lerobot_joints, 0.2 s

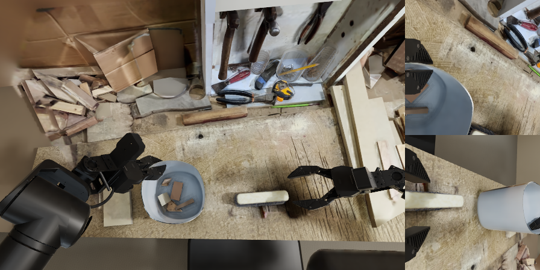R joints -7 -77 24 -142 -44 26 44, 269 -66 128, -7 78 -62, 100 9 0, 68. L joints 124 61 125 -136 67 36 -40, 321 337 187, 32 -41 -85, -81 -58 -2, 9. Camera 159 202 864, 36 1 -93, 2 -100 -1
{"right_j1.pos": -7.3, "right_j2.pos": -77.4, "right_j3.pos": 24.0, "right_j4.pos": -141.7, "right_j5.pos": -43.9, "right_j6.pos": 25.7, "right_j7.pos": 44.4, "right_grip.pos": 64, "left_j1.pos": 124.0, "left_j2.pos": 61.3, "left_j3.pos": 125.3, "left_j4.pos": -135.8, "left_j5.pos": 67.5, "left_j6.pos": 35.9, "left_j7.pos": -40.3, "left_grip.pos": 8}

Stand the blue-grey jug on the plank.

{"right_j1.pos": -7.3, "right_j2.pos": -77.4, "right_j3.pos": 24.0, "right_j4.pos": -141.7, "right_j5.pos": -43.9, "right_j6.pos": 25.7, "right_j7.pos": 44.4, "right_grip.pos": 65, "left_j1.pos": 124.5, "left_j2.pos": 61.7, "left_j3.pos": 124.6, "left_j4.pos": -135.8, "left_j5.pos": 67.5, "left_j6.pos": 36.1, "left_j7.pos": -40.5, "left_grip.pos": 0}
